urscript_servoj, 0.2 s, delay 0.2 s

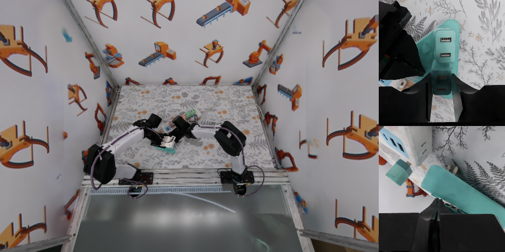R joints 53 113 69 -7 -16 102, 237 129 52, 15 64 -76, -65 -52 -56, 0. L joints -28 77 50 -52 26 83, 195 150 72, -7 -48 -88, -93 35 -12, 27. Camera -160 -4 943, 48 -2 -87, -2 -100 1
servoj([0.9208, 1.9742, 1.1962, -0.1152, -0.2798, 1.7776]) # right
rq_move(255) # right
servoj([-0.4953, 1.3365, 0.8653, -0.9160, 0.4452, 1.4469]) # left
rq_move(182) # left

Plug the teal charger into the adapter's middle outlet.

servoj([0.9206, 1.9877, 1.1798, -0.1573, -0.2576, 1.7717]) # right
servoj([-0.5088, 1.3311, 0.7848, -0.8638, 0.3706, 1.4520]) # left
rq_move(255) # left
